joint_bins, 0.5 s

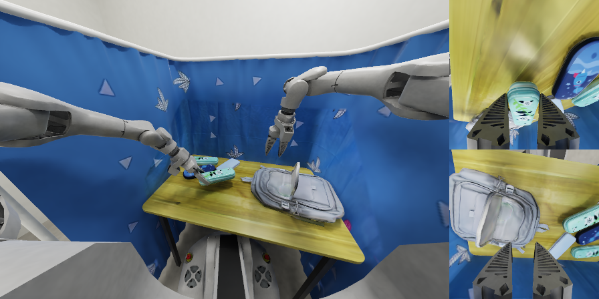R joints 26 -42 -110 -66 -7 59 68, 370 -246 237, 22 1 -98, 12 99 3, 60. L joints -21 51 130 -88 111 -18 35, 340 134 87, 21 -53 -82, 94 35 1, 83. Base. Camera -240 23 576, 89 0 -46, 0 -100 0

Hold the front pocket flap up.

128 128 128 128 128 128 128 128 128 128 128 128 128 128 128 127 141 124 118
